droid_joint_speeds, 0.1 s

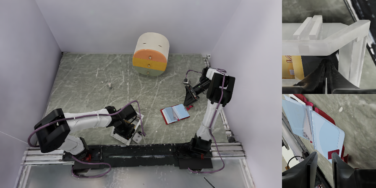R joints -17 134 94 -88 -39 -50, 289 -303 37, -27 74 -61, 21 -58 -79, 23. L joints -60 82 43 -40 17 59, 103 82 34, -16 -32 -93, -86 50 -3, 0. Camera -175 35 938, 51 -5 -86, -3 -100 4

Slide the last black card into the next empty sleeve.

[0.00, 0.00, 0.00, 0.00, 0.00, 0.00, 0.74, 0.03, 0.02, 0.02, -0.01, 0.02, 0.03, 1.00]
